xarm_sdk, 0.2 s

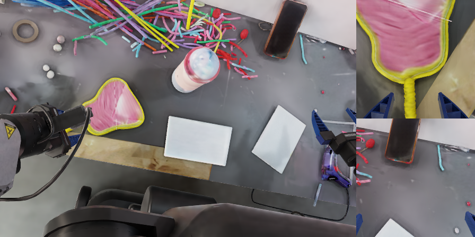R 349 -319 180, 80 22 -56, 28 -96 3, 102. L 190 330 54, 29 -40 -87, -81 -59 0, 45. Camera 107 236 844, 20 -20 -96, 18 -95 24
right.set_servo_cartesian([348.8, -318.9, 180.3, 177.2, -55.8, 18.6])
right.set_gripper_position(850)
left.set_servo_cartesian([189.6, 330.1, 53.6, -179.9, -29.9, -54.2])
left.set_gripper_position(372)

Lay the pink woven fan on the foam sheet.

left.set_servo_cartesian([184.5, 352.0, 43.9, -179.9, -29.9, -50.8])
left.set_gripper_position(378)
